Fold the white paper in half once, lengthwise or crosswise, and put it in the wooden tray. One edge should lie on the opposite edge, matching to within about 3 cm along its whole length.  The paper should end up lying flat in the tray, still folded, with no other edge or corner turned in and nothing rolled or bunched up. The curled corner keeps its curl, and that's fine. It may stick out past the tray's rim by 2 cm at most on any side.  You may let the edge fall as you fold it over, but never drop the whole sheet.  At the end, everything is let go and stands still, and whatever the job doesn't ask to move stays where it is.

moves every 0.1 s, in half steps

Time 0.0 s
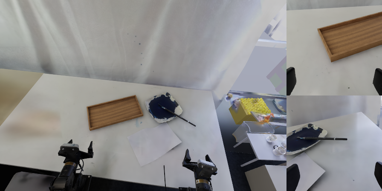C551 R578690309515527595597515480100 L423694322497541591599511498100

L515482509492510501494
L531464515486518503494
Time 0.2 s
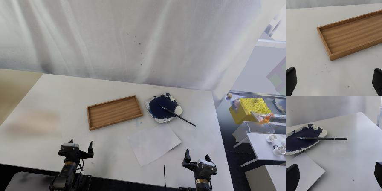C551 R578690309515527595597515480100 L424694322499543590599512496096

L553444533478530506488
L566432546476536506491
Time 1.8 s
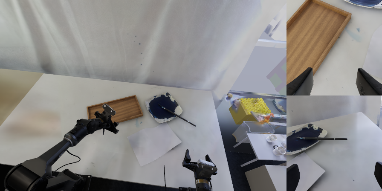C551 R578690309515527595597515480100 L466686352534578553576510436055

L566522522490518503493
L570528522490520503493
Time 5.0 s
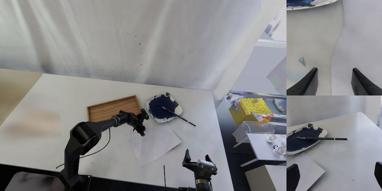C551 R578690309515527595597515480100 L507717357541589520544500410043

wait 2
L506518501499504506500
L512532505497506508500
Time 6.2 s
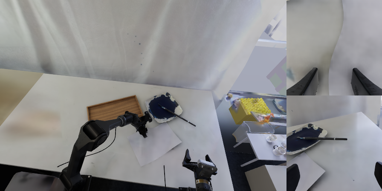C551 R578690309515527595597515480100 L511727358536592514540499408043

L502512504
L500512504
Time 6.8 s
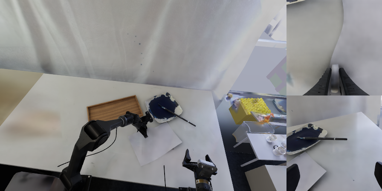C551 R578690309515527595597515480100 L512728359536592515539500408008

L492514503500500502493
L492512501500500502493
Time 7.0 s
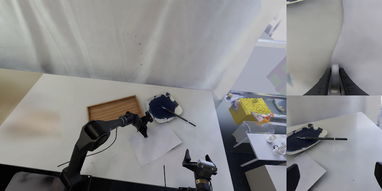C551 R578690309515527595597515480100 L512728359536592515539500408008

L492512501498500502493
L494510499
L496510498
L496510498
L496508498
L496508498
L496508498
L496508498
L496506498
L496506498
L496508498
L496506498
L496506498
L496506498
L496506498
L498502496
L499496494500500502493
L503466486507500505493
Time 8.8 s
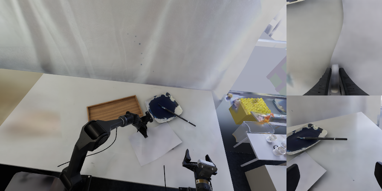C551 R578690309515527595597515480100 L512728359536592515539500408008

L506438477513500507493
L511404463523500510493
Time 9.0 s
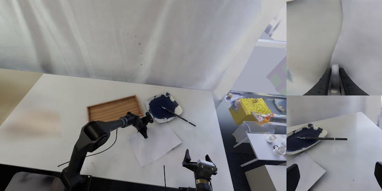C551 R578690309515527595597515480100 L511726357532593518540504408008

L522370452531500511493
L536358434539500511493
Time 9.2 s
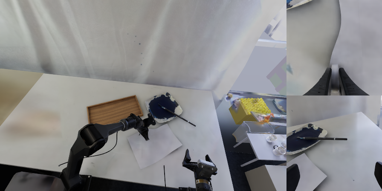C551 R578690309515527595597515480100 L513719352528593525538513408008

L543364422543498510493
L541396418539498509493
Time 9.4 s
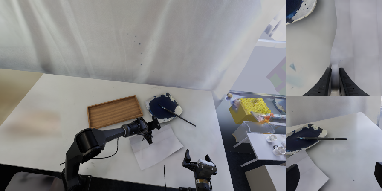C551 R578690309515527595597515480100 L517711346524591534535525410008

L537422420535496507493
L531436425533496505493
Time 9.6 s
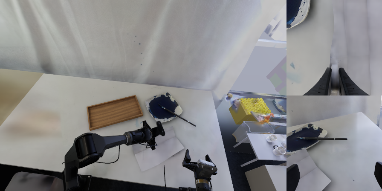C551 R578690309515527595597515480100 L520708339520589542534534412008

L532452427528496501493
L534464427526496500493
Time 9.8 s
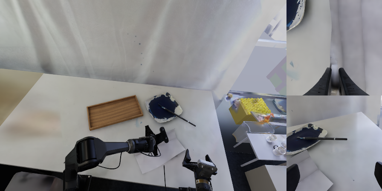C551 R578690309515527595597515480100 L523706332518586548532541415008

L534474427524496500493
L532496429514496497493
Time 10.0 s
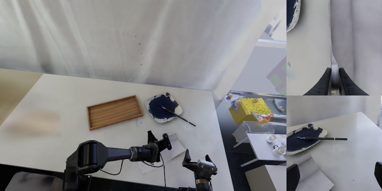C551 R578690309515527595597515480100 L526707325517583552531546417008

L532508433505496493493
L533512441499496490493
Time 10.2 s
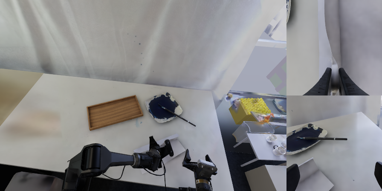C551 R578690309515527595597515480100 L528711320516583553531547417008

L525498462501496490493
L522500472495496486493
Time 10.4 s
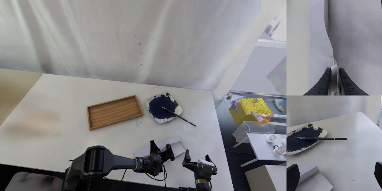C551 R578690309515527595597515480100 L529714316516584552531546417008

L522500478490496483493
L522506478486496483493
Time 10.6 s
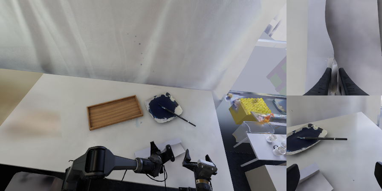C551 R578690309515527595597515480100 L529716315517585550532543416008

L520506476487498485493
L516502480489498485493
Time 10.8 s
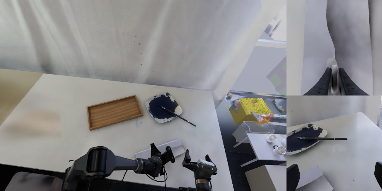C551 R578690309515527595597515480100 L530719313519586547533540414008

L515494485491496487493
L513492489493496489493
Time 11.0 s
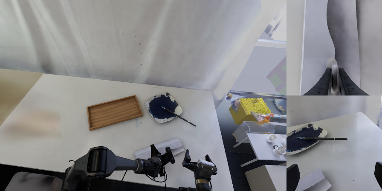C551 R578690309515527595597515480100 L531721312520587545533537413008

L511490493493496489493
L511490493493496489493
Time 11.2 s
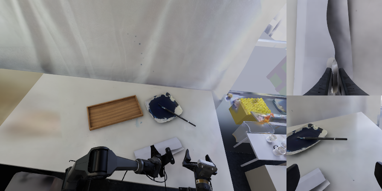C551 R578690309515527595597515480100 L531722311520588544534536413008

L511490493493496489493
L513490493493496489493
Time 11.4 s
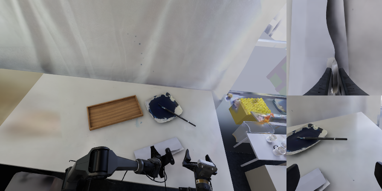C551 R578690309515527595597515480100 L531724310521588542534533412008

L512484497495496488535
L510478499497496490535
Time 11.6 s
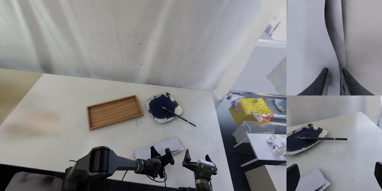C551 R578690309515527595597515480100 L531725310521589540534532412026

L510474501499496490526
L510472501501496490506
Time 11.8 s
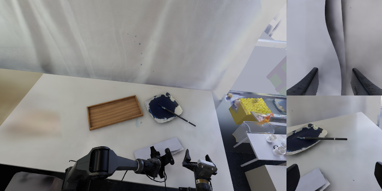C551 R578690309515527595597515480100 L531725310521589540535532412042

L510472501501496490500
L510472501501498492500
